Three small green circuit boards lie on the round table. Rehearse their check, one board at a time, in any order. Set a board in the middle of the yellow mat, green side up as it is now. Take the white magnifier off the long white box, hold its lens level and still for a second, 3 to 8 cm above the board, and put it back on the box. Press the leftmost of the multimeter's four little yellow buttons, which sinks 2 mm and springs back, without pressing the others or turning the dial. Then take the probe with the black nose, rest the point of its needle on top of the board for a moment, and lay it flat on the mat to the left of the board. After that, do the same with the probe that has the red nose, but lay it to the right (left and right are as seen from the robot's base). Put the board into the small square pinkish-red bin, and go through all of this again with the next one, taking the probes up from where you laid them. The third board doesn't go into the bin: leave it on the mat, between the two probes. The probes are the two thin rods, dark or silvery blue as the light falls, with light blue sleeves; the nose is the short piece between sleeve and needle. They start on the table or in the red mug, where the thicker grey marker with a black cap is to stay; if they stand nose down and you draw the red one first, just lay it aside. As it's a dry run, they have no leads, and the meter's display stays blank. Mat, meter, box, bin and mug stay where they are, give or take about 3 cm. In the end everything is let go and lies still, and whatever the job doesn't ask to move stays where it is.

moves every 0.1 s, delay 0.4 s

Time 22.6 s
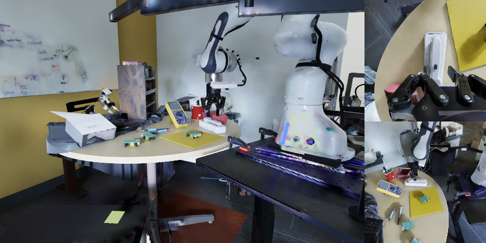C513 R537559547499600500409500459055e574410475

R500515501500493499500
R500519501500493500500
R500521501500495500500
R500518502
R500514502
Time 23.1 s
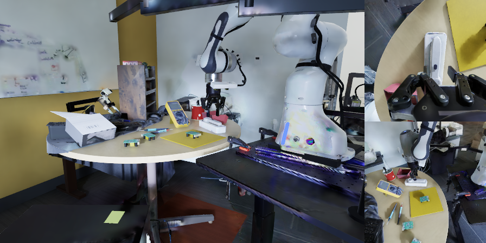C513 R537559547500600500409500458055e574411476

R500508502
R500503502
hold
hold
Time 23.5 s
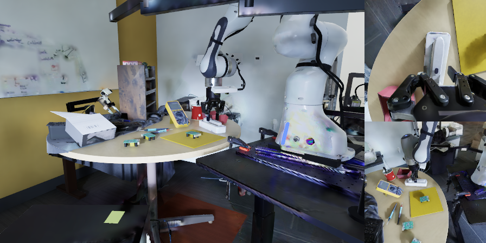C513 R536565547500600500411500455055e573413479

hold
hold
hold
hold
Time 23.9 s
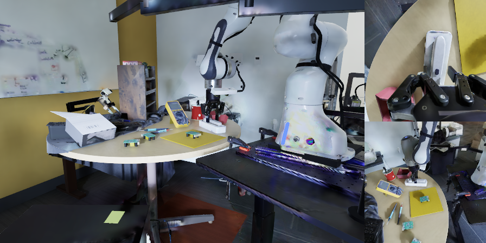C513 R536566547499600500411499455055e573414480

R501500500500500500460
R501500500500500500460
R501500500500500500460
R501500500500500500460
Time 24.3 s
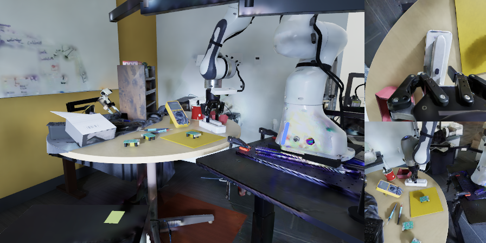C513 R536566547500600500411500454055e573414480

R501500500500500500469
R501500499500500500473
R500486498500500500474
R499472496500500500474
